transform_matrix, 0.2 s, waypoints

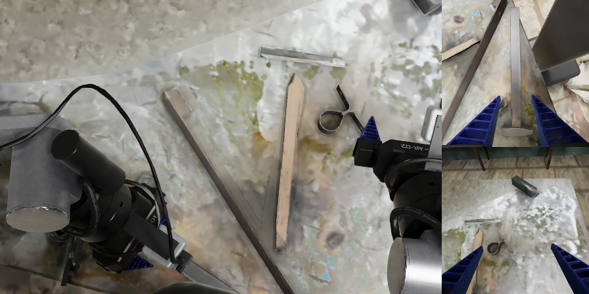R 437 -206 183, 78 13 -61, 12 -99 -6, 103. L 188 99 128, -17 -47 -87, -95 32 1, 49. Camera 150 -3 1086, 21 5 -98, 24 -97 0
right matrix: 0.615 0.119 0.780 0.437 0.026 -0.991 0.131 -0.206 0.788 -0.061 -0.612 0.183; gripper: 0.103
left matrix: -0.277 -0.946 -0.168 0.188 -0.820 0.324 -0.472 0.099 0.501 0.007 -0.865 0.128; gripper: 0.049

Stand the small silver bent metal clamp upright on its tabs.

right matrix: 0.656 0.063 0.752 0.444 -0.027 -0.994 0.107 -0.190 0.754 -0.090 -0.651 0.161
left gripper: 0.050
